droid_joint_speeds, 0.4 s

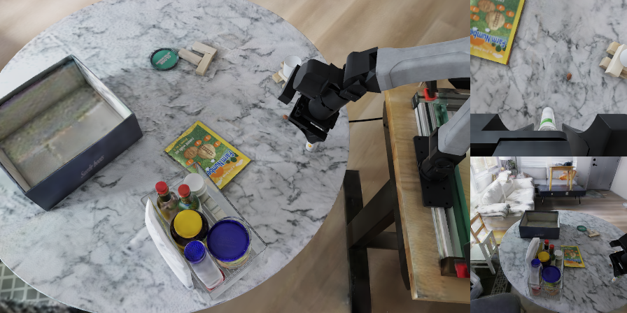R joints -9 91 63 -43 4 12, 305 -53 76, 32 -13 -94, -37 -93 0, 52. Camera 468 454 905, 4 -46 -89, -100 -7 -1

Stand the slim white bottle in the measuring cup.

[0.00, 0.00, 0.00, 0.00, 0.00, 0.00, 0.54]
